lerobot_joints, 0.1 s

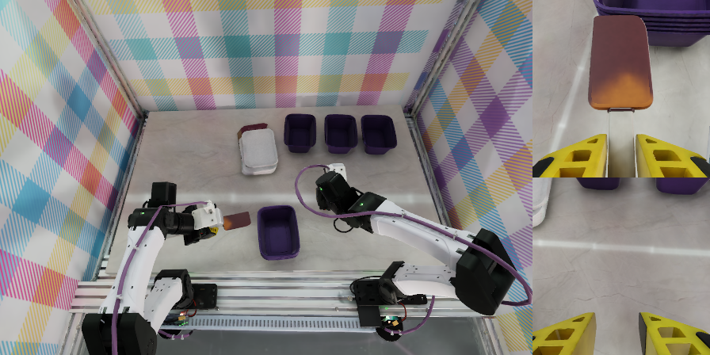R joints 43 70 43 -25 24 31, 278 -140 135, 69 8 -72, 8 -100 -4, 28. L joints 0 51 38 -59 37 74, 175 206 136, 25 -59 -77, -97 -22 -14, 16. Camera -159 26 947, 52 2 -85, -1 -100 -4
{"right_j1.pos": 43.2, "right_j2.pos": 69.6, "right_j3.pos": 42.7, "right_j4.pos": -24.8, "right_j5.pos": 24.0, "right_j6.pos": 30.7, "right_grip.pos": 30, "left_j1.pos": 0.0, "left_j2.pos": 50.9, "left_j3.pos": 38.4, "left_j4.pos": -58.6, "left_j5.pos": 36.5, "left_j6.pos": 74.0, "left_grip.pos": 17}

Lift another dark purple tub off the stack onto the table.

{"right_j1.pos": 62.7, "right_j2.pos": 71.4, "right_j3.pos": 49.9, "right_j4.pos": -41.9, "right_j5.pos": 39.5, "right_j6.pos": 54.6, "right_grip.pos": 29, "left_j1.pos": 0.0, "left_j2.pos": 50.9, "left_j3.pos": 38.4, "left_j4.pos": -58.6, "left_j5.pos": 36.5, "left_j6.pos": 74.0, "left_grip.pos": 0}
